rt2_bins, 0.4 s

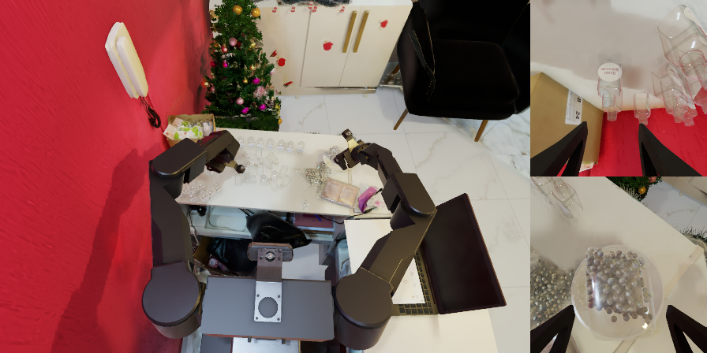R 638 -291 91, 46 36 -81, 63 -78 1, 83. L 565 237 100, 14 50 -85, -96 29 1, 46. Camera -93 6 1211, 48 1 -88, 4 -100 1

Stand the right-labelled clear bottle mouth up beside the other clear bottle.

0 109 132 155 128 127 127 41 114 106 149 128 128 126 137
